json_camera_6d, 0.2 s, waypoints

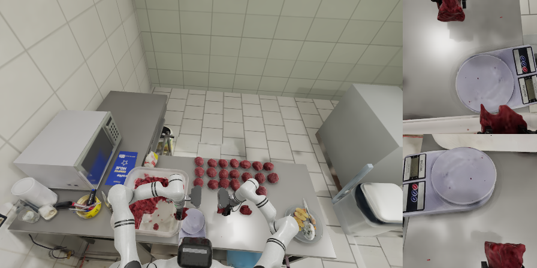R 131 441 1095, -28 62 74, 4 -76 65, 40. L -108 419 995, -2 65 76, -12 75 -65, 39. Camera 1200, 2 -65 -76
{"right": {"position": [0.131, 0.441, 1.095], "rotation": [-0.960, -0.212, -0.183, 0.044, -0.760, 0.649], "gripper": 0.040}, "left": {"position": [-0.108, 0.419, 0.995], "rotation": [0.992, 0.110, -0.063, -0.125, 0.748, -0.652], "gripper": 0.039}}

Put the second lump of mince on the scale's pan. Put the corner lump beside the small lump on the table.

{"right": {"position": [0.156, 0.447, 1.111], "rotation": [-0.960, -0.219, -0.175, 0.054, -0.759, 0.649], "gripper": 0.037}, "left": {"position": [-0.083, 0.419, 0.995], "rotation": [0.991, 0.115, -0.070, -0.133, 0.751, -0.647], "gripper": 0.036}}
